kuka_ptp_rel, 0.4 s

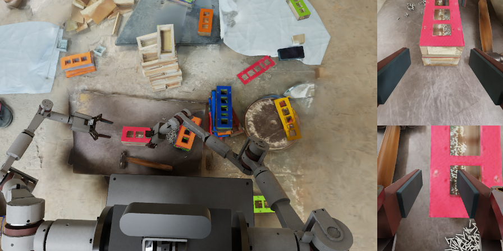R joints 150 -106 -164 -36 73 58 -45, 452 187 81, 1 47 -88, 100 -1 1, 42. L joints -109 -52 122 -64 -102 74 104, 489 376 118, -1 -80 -60, -100 2 0, 69. Camera 36 -44 1443, 35 2 -94, 4 -100 -1

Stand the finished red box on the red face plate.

R: PTP_REL {A1 0.41, A2 1.77, A3 0.27, A4 -4.00, A5 -0.57, A6 1.43, A7 2.15}
R: GRIP(47.7)
L: GRIP(70.4)
